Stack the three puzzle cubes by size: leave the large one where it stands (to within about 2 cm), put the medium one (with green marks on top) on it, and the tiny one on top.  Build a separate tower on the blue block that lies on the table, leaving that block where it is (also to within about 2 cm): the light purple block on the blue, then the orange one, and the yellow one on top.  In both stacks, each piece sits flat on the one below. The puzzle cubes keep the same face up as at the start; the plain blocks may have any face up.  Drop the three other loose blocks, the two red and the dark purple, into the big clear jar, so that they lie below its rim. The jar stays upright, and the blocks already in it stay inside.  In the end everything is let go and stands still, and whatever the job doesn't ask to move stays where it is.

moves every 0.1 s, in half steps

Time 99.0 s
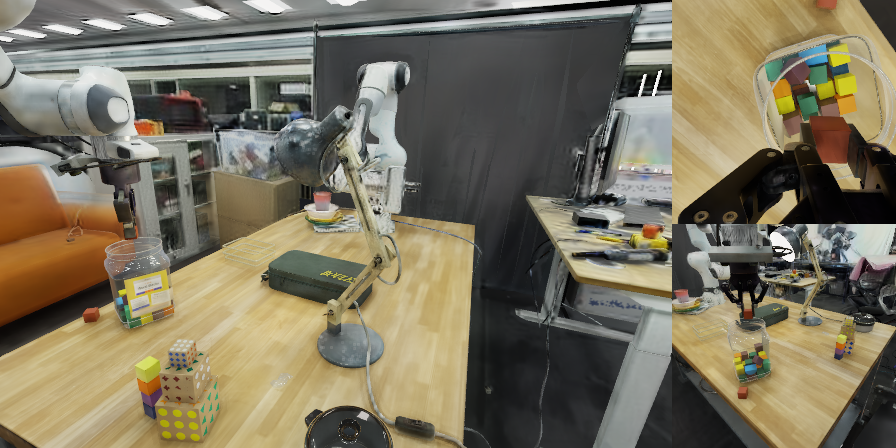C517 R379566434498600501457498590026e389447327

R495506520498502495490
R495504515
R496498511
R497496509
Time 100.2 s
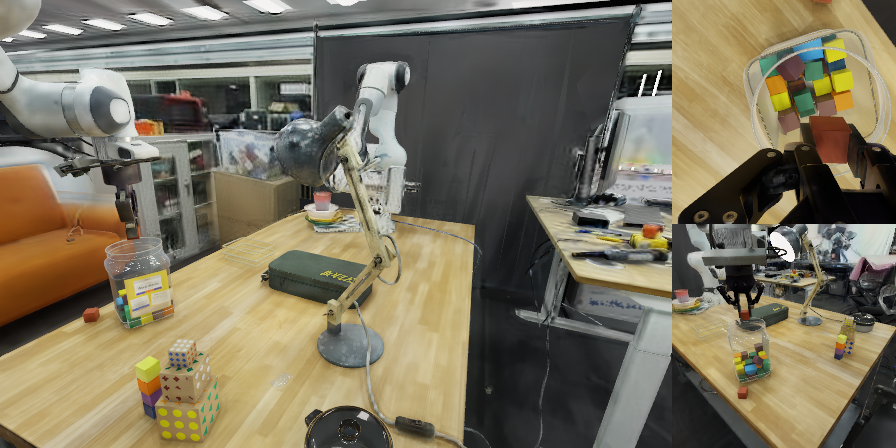C517 R379567437500600500458500591026e388449329

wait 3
R498512499
R498526499
R498552499
R497572501
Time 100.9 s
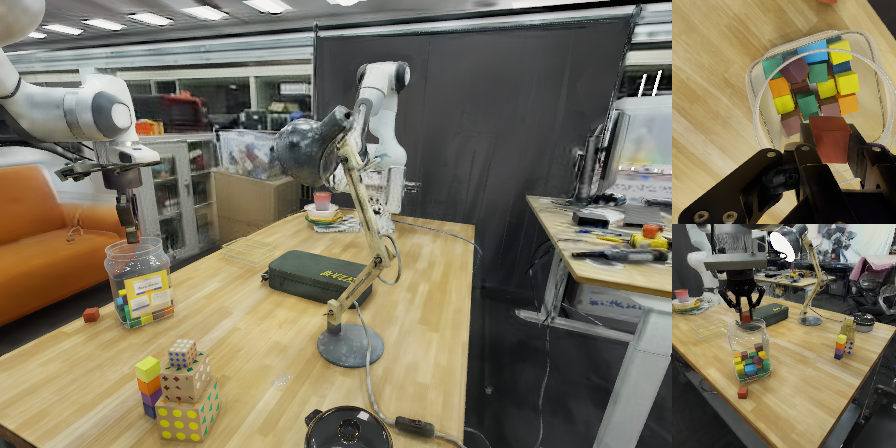C517 R379570436501600499457501590026e389450331

R497574503
R496568505
R496542505504500501518
R497520508504500501518
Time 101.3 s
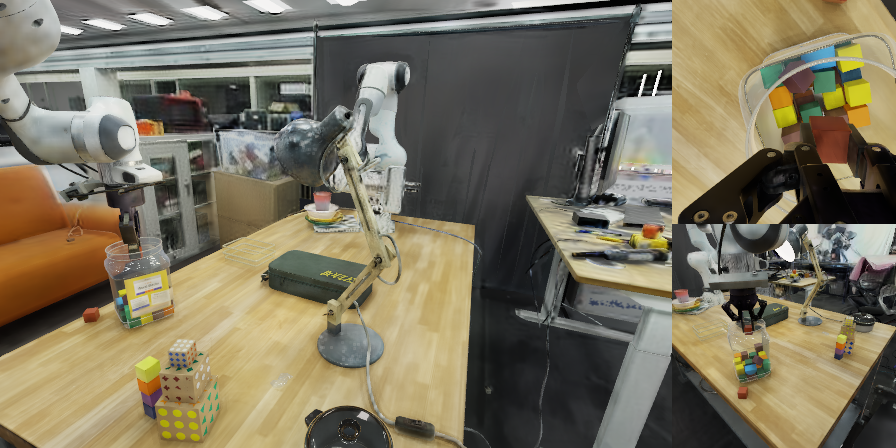C517 R379580435500600498457502590029e390454334

R499504508504502499518
R499496508504502499512
R499498508
R500498506
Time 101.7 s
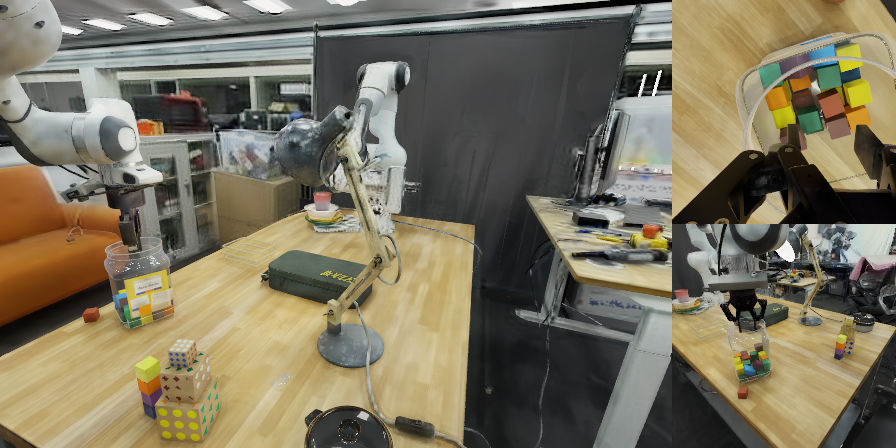C517 R379580436500600498458502591044e390454334

R499500504
R499500502
hold
hold
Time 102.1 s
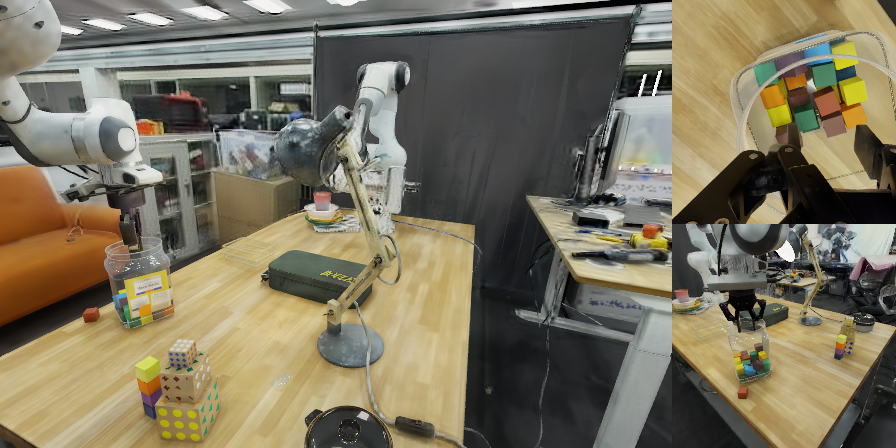C517 R379580437500600500458500591044e390454334

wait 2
R499484496
R499468496
R499438496
R499410496
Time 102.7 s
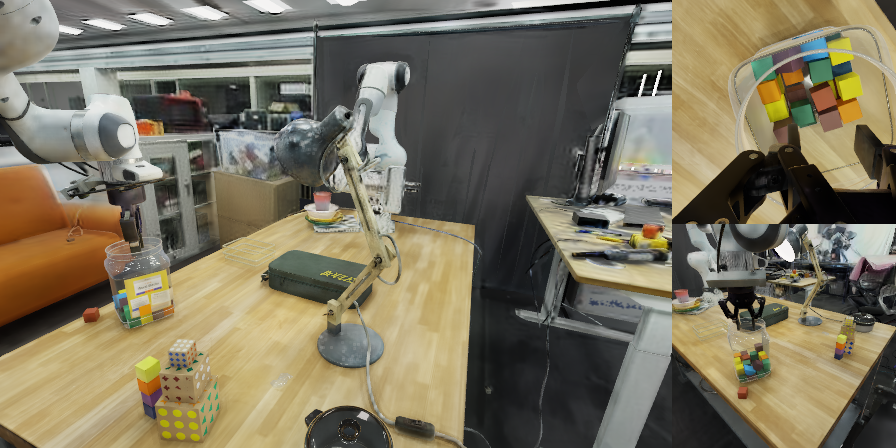C517 R379577438501600501458499591044e389453333

R488404485
R476408479497500501500
R449438465498502499518
R428466452498504499518
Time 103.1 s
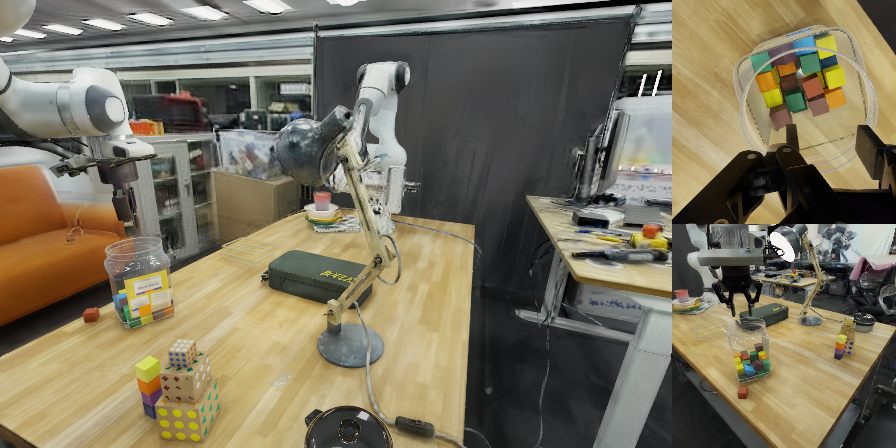C517 R376565438503600503458499591051e386448329

R424488444497504497516
R418504444498506495506
R420514451501506492500
R420520455504506489500
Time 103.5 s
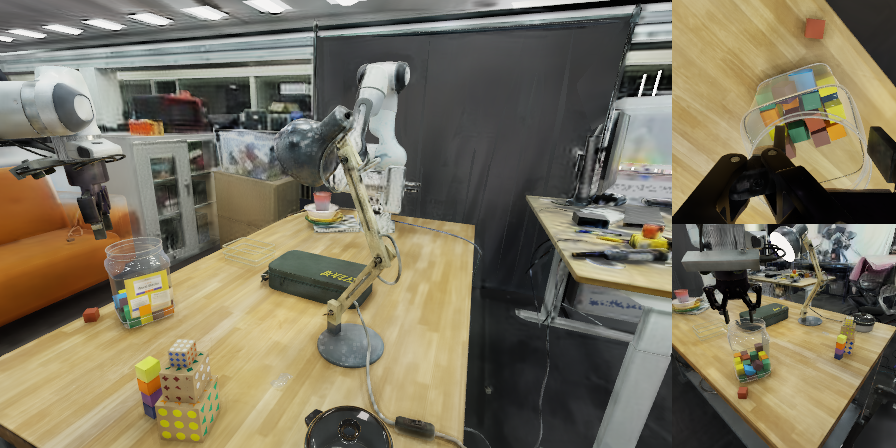C517 R363567432506600502461500592062e382446327

R447514464503504491500
R457528472504506489500
R467542480505506487500
R465556484507506487500
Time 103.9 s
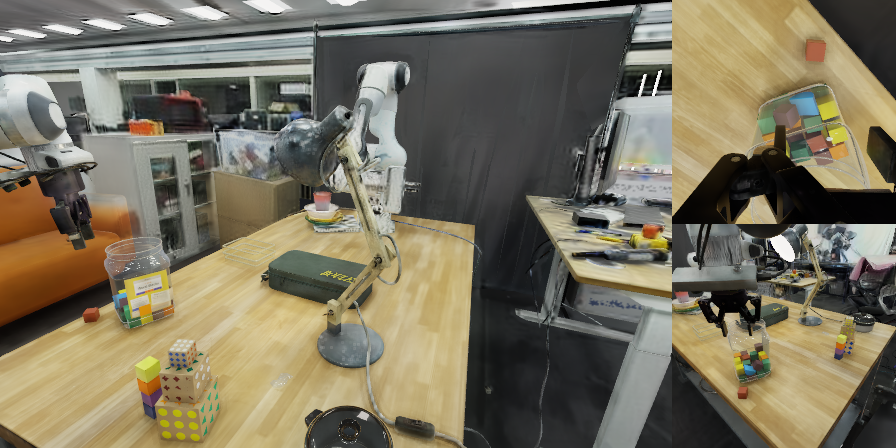C517 R355571428512599504463500593061e377446328

R463574489504506489500
R466588494504506489500
R472598501504506489500
R481578506503506492500
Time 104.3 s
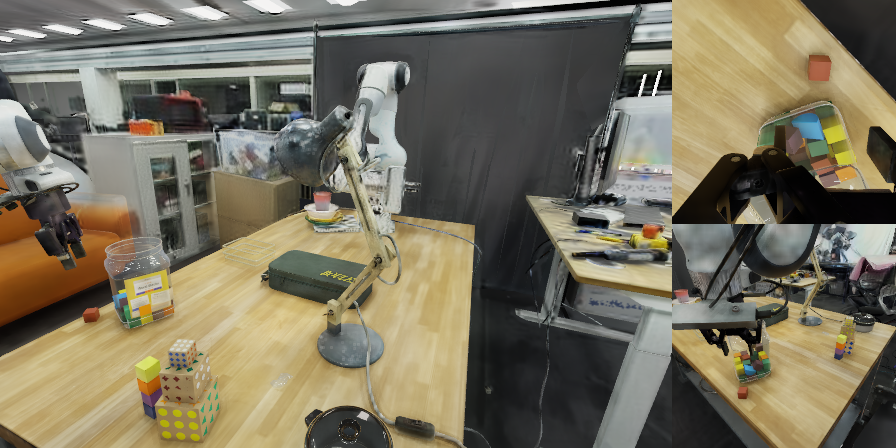C517 R350583426519598506466501594061e373450332

R483578511502504494500
R486576516502504494500
R487576519503504492500e468552542
R487568519502504494500e470546536
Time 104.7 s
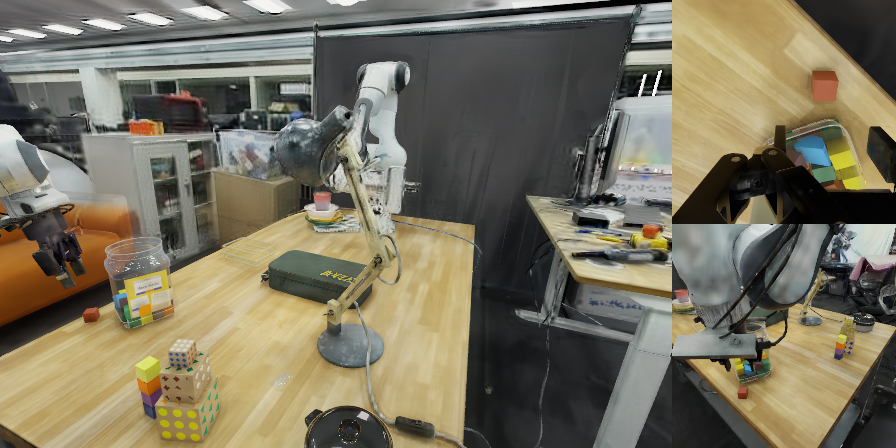C517 R348594425522597507468501595061e370455337

R489560519
R493552519
R497544520
R500540517503502499500
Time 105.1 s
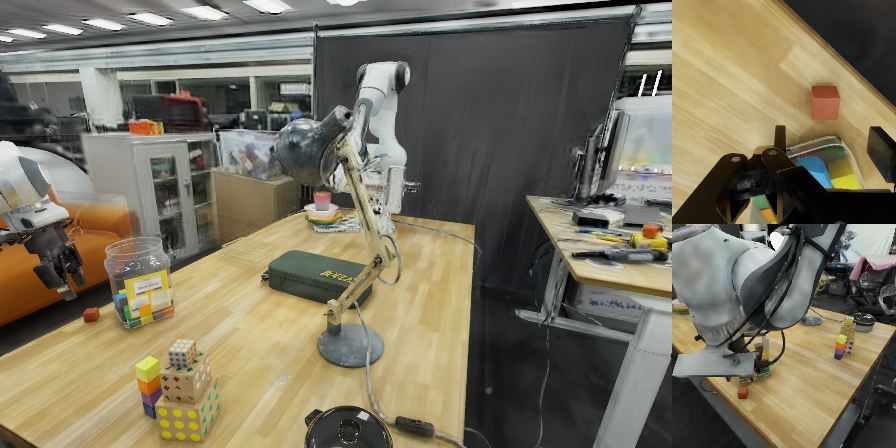C517 R347601426524597507469501595061e367460340

R500534517
R497528514
R497524514
R499524515
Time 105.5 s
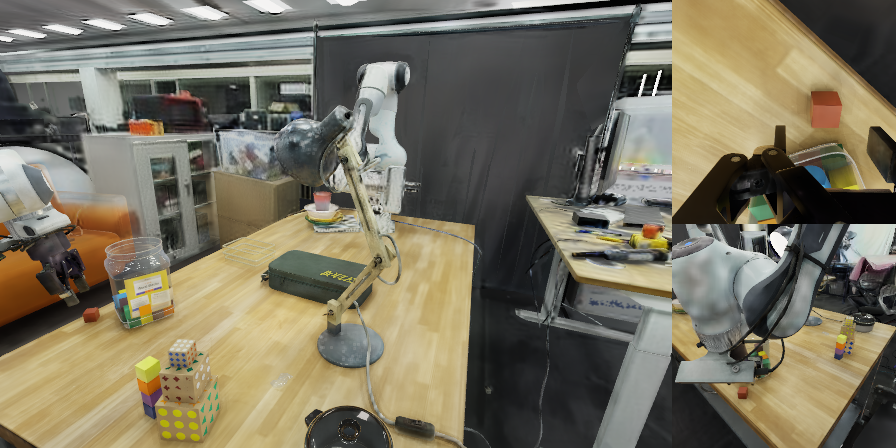C517 R347605426524597507469500595061e366462342

R501524515
R502524513
R500518513
R498514512
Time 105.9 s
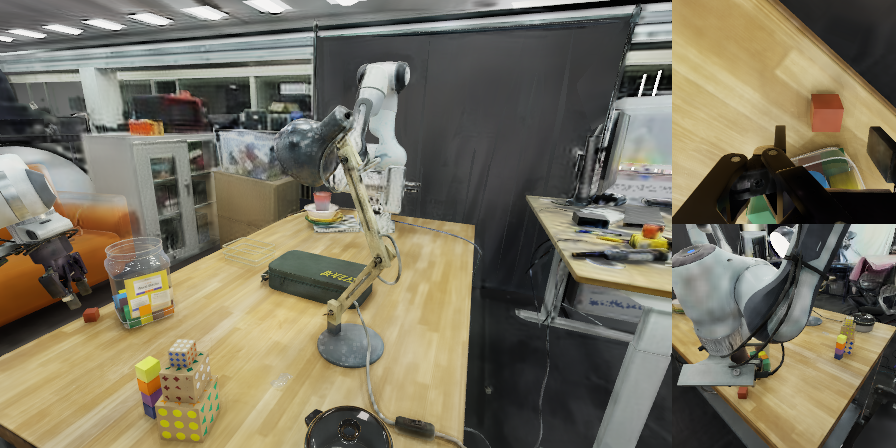C517 R348607427524597507470500595061e366463343

R498510512
R496508511
R499506510
R499506510
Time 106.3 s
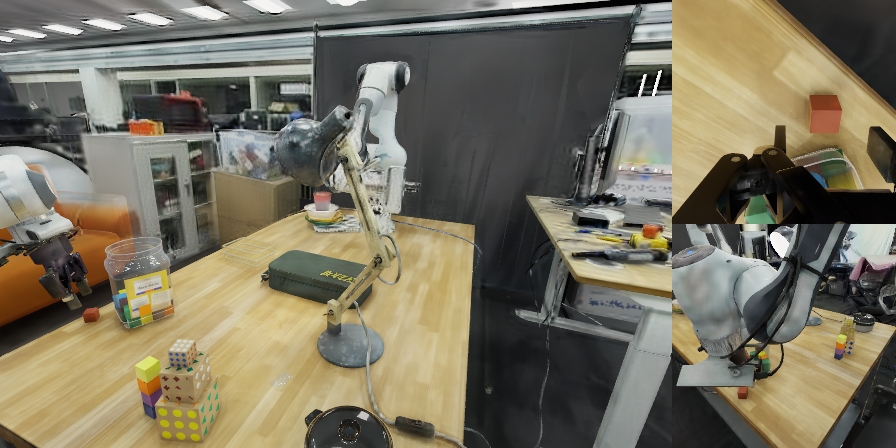C517 R347607427524597508469500595061e366464343

R499506508
R500506506
R499504502
hold
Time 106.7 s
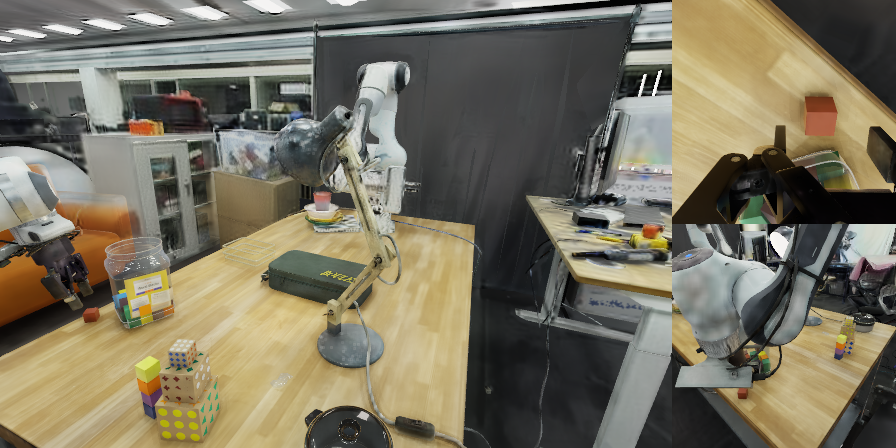C517 R347608428524597508469500595061e366465344

hold
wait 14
R506516500499498497500
R511534504
R515550505
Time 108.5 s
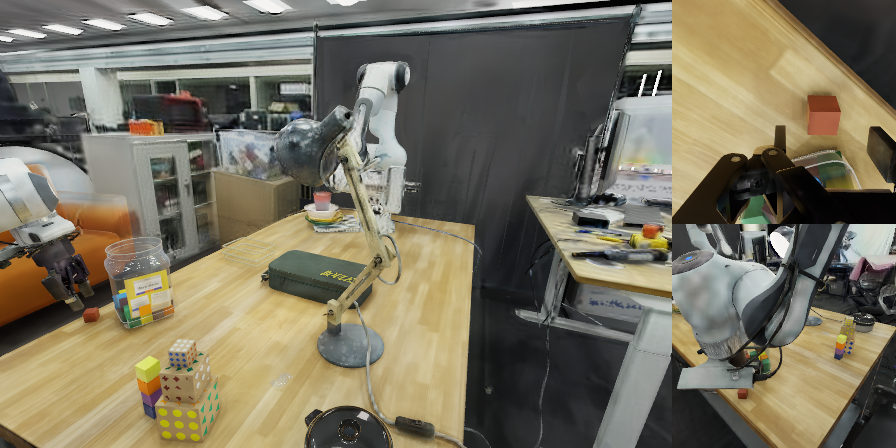C517 R348609427525597507469501595061e366466344

R514564507
R509560512
R502552518
R498538518
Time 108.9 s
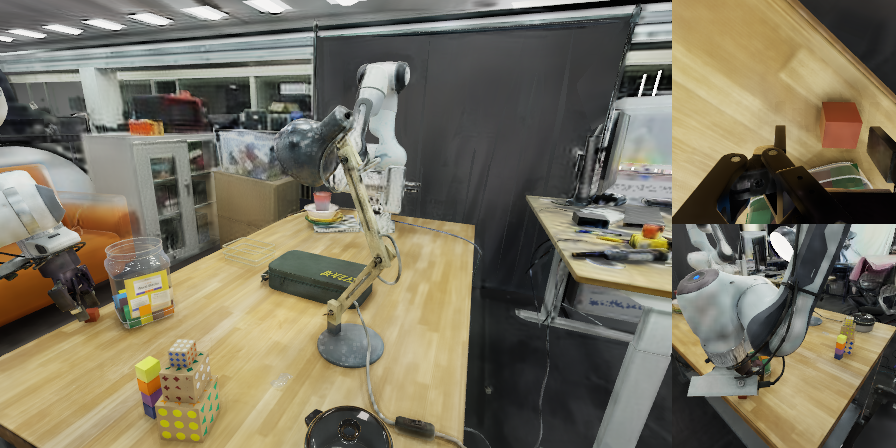C517 R351616427526596506469503595061e366469346

R495526520
R494518517
R492514516
R493514514
